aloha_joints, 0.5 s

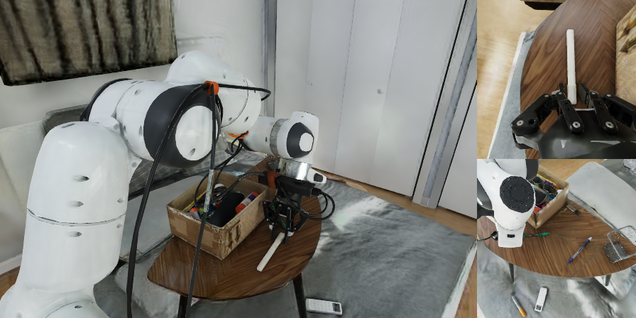R joints -3 20 -3 -102 -4 98 -7, 512 -69 15, -47 -3 -88, -6 100 -1, 35. Camera -49 -351 583, 72 53 -45, 57 -82 -5
[-0.053, 0.354, -0.050, -1.782, -0.062, 1.713, -0.128, 0.39]

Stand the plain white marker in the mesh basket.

[-0.054, 0.341, -0.050, -1.784, -0.065, 1.701, -0.133, 0.00]
